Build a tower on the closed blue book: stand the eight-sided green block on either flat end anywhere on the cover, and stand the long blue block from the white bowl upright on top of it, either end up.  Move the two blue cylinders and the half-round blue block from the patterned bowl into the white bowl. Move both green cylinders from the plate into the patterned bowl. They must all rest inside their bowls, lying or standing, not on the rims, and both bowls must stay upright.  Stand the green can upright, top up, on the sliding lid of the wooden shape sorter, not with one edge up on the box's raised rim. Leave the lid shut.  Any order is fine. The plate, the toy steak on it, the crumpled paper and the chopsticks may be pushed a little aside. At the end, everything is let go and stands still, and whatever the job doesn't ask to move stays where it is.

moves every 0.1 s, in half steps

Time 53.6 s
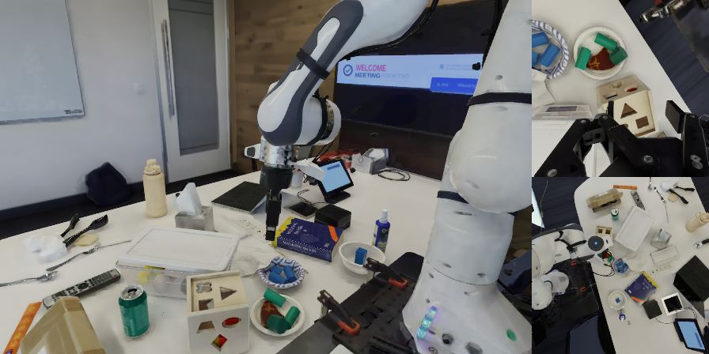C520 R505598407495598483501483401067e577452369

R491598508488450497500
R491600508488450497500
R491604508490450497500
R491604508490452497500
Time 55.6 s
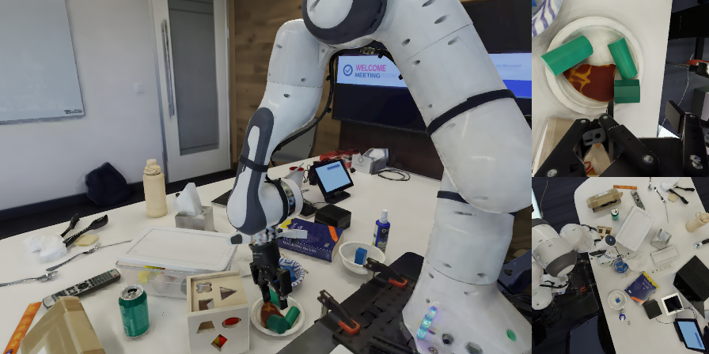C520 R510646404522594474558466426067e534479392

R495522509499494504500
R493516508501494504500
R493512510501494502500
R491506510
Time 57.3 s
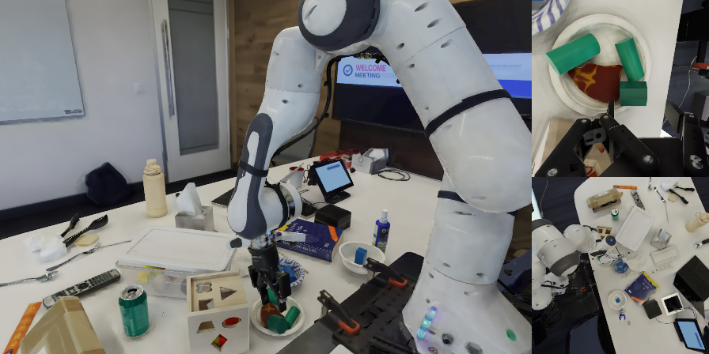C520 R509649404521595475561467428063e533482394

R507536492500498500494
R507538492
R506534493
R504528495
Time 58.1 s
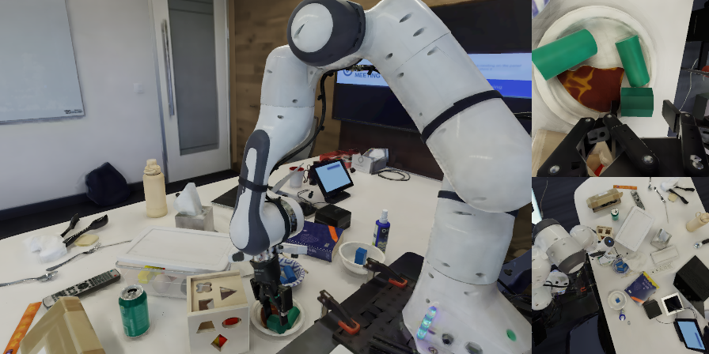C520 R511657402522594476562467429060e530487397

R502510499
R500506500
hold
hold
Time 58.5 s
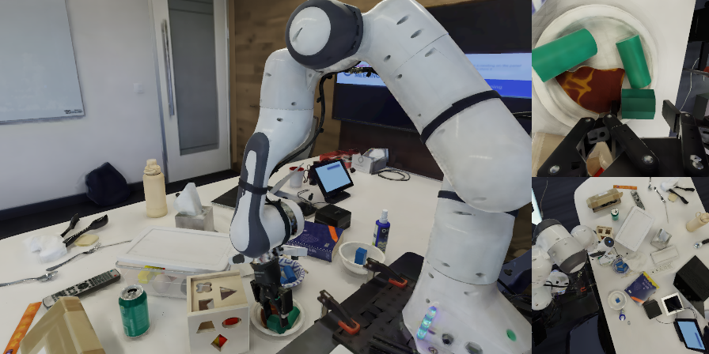C520 R511658402522594476562467429060e529489397

hold
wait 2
R500500500498500499460
R500500500498500499460
R500500500500500500460
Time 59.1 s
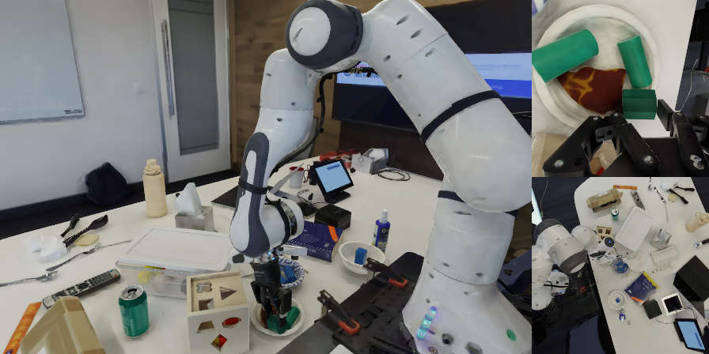C520 R511658402522595476562467429044e529489397

R501500498498500499460
R501500498498500499460
R501500498498500499460
R501500498500500500460
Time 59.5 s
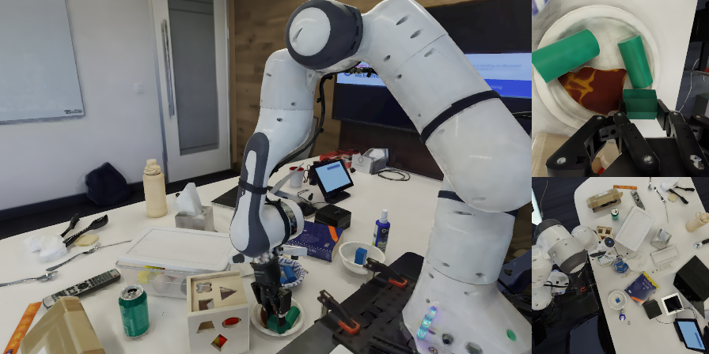C520 R511658403522595476562467429041e529488397

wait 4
R499470502
R498442506
R503418532499510502490
R510398557499518504490
R525410578500530506490
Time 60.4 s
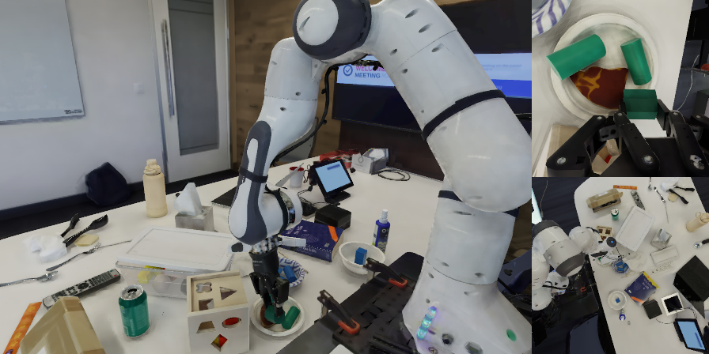C520 R509652407519595474560468426040e533484398

R537430586500536506490
R543454586502542509490
R545472582502544509490
R539480578502546509490
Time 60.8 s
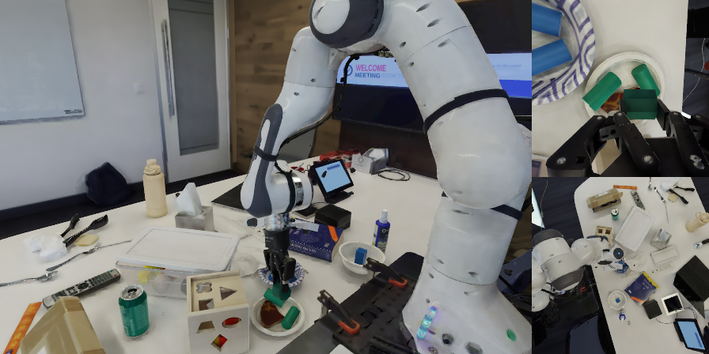C520 R515646421509595471544470415040e543480404

R531482580505546510490
R524484582507548512490
R519484585509550513490
R519484585509550513490
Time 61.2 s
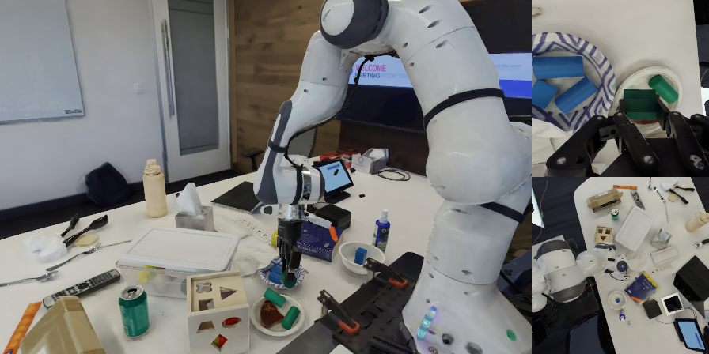C520 R520646434497596472522474406040e550480410

R519486585509552511490
R519488585512552510490
R519490583512552510490
R518492580512550508490
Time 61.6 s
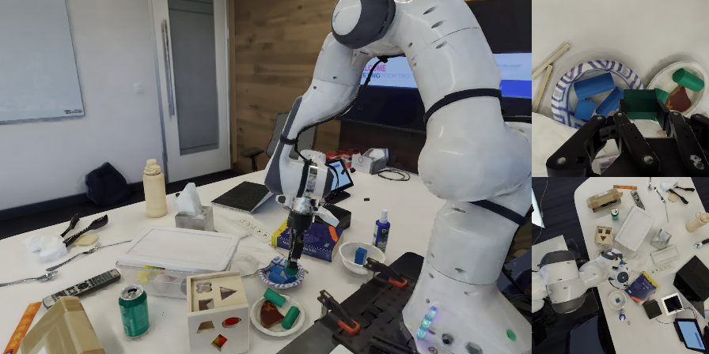C520 R523645444487597478500477403040e556480415

R520496581512550508490
R519498583513552506490
R521500583513552506490
R521502583513552506490
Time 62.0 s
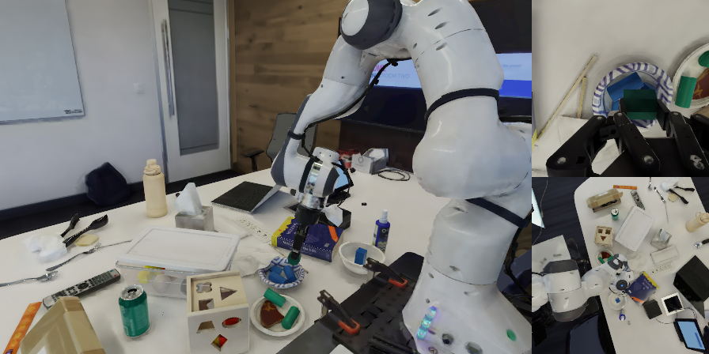C520 R527644457477597489473483405040e563481419

R521502583513552504490
R523502586513554504490
R523502586512554501490
R524502588512554501490
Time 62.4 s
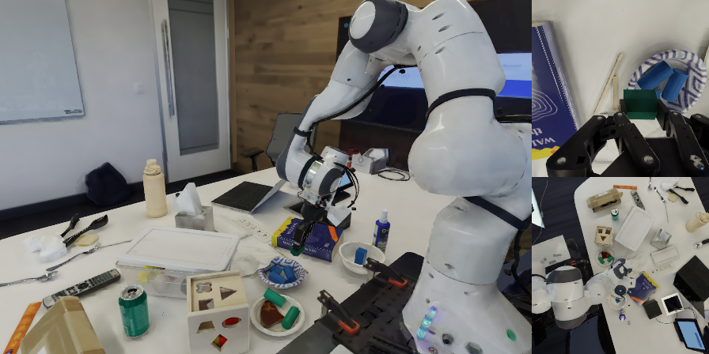C520 R530643469473596501450487415040e569484424

R524502588512554501490
R523502590513556500490
R525504593513558500490
R526504595513558498490
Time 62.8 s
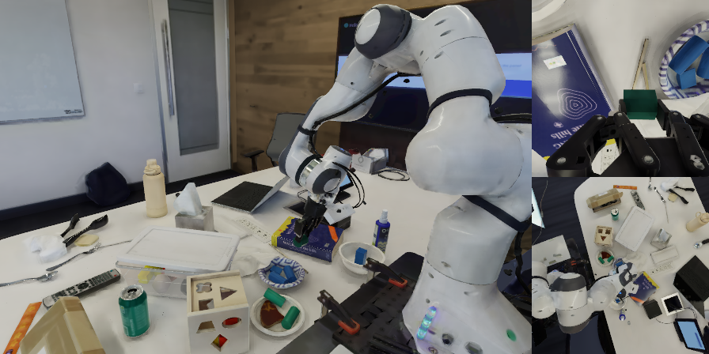C520 R534643482475596514429491430040e573488428

R527504598513556498490
R529504598513554498490
R529504598513554498490
R529504598511550497490
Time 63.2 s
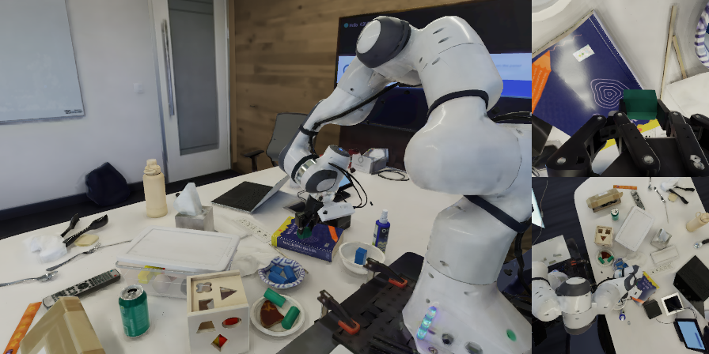C520 R539643495480595525414495449040e575493431

R527502591509546497490e441530503
R520500575508536494490
R509504563507528496490
R501508552507522498490e445524496
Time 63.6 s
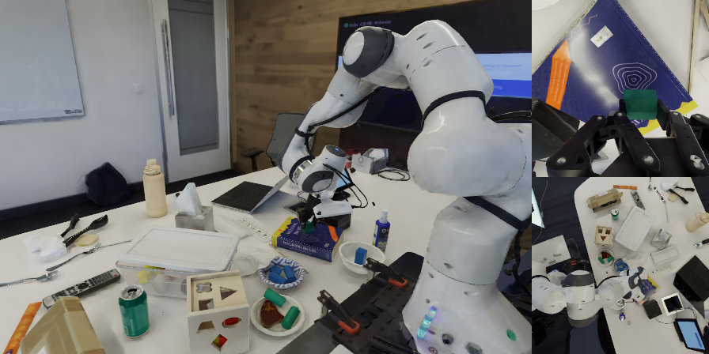C520 R542644505486594531407498464040e568496432

R505512545505518497490
R512514545505516497490
R510510536505510497490e473520500
R503510526504508499490e490520505
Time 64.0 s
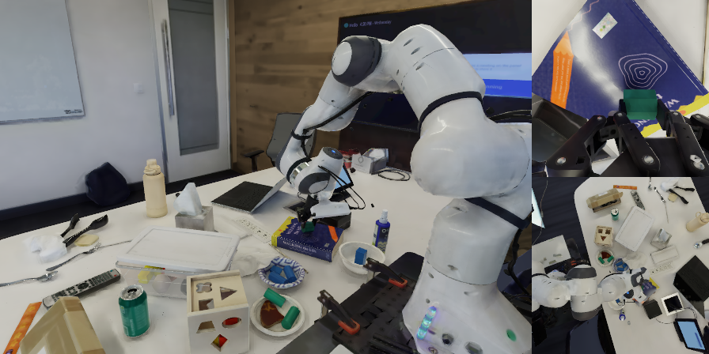C520 R543646510489594533405499470040e563499432

R503512520502506501490
R504514516
R504516516e509520513
R502516513e513522514
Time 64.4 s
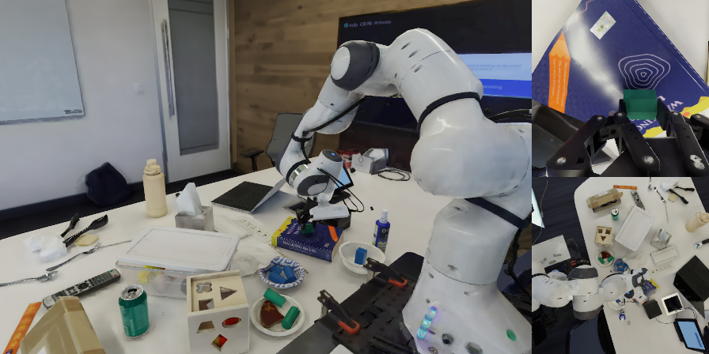C520 R543649510488594533404498471040e563502433

R504510514
R506504514503504497490
R507504512503504497490
R505504512503504497490e503510505
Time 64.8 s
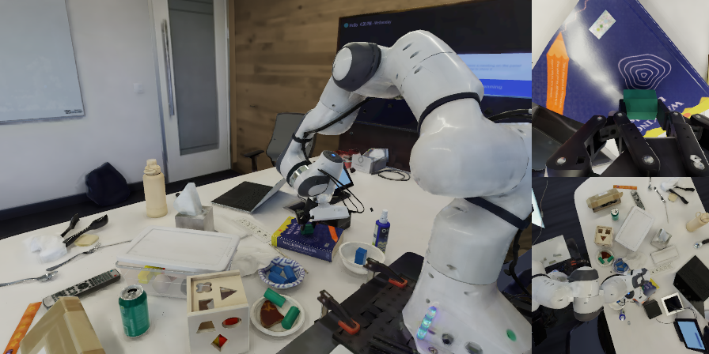C520 R543649511488594533404498471040e564502433

R505504510504502495490
R506504508
R505504504
R504502499
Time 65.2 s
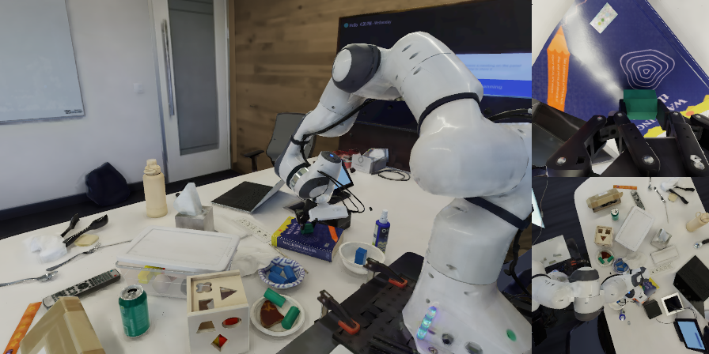C520 R543649512490593534404500472040e564503434

R504502499
R503502497
R503502497
R504502495
